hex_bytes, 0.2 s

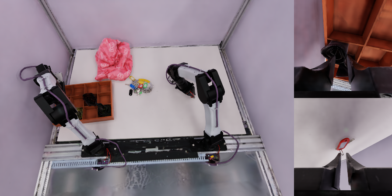R 291 921 510, 51 86 -1, 65 -38 67, 15. L -521 873 449, -22 96 15, 95 17 27, 28. Camera 947, 0 89 47, 100 0 0

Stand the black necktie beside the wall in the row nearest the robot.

800800800800800800D5A7F7809835800800800AEC
